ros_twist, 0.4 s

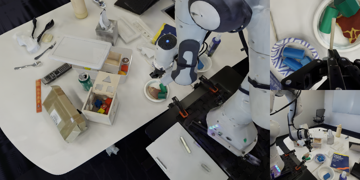R 383 18 112, 9 -15 -99, 12 98 -14, 4. Camera 60 470 978, 35 -30 -89, -63 -78 1

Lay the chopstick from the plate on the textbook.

twist: {linear: {x: 0.058, y: -0.126, z: 0.005}, angular: {x: 0.06, y: -0.06, z: 0.22}}
gripper: {position: 0.000}
